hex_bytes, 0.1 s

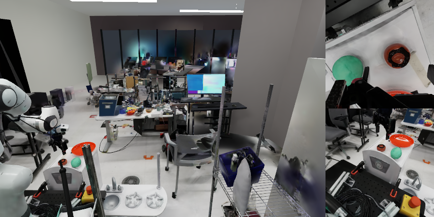R -711 696 1016, -1 100 3, -91 -2 41, 88. Camera 799, 0 34 94, 100 0 0

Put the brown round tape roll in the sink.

80080781F80A812812000
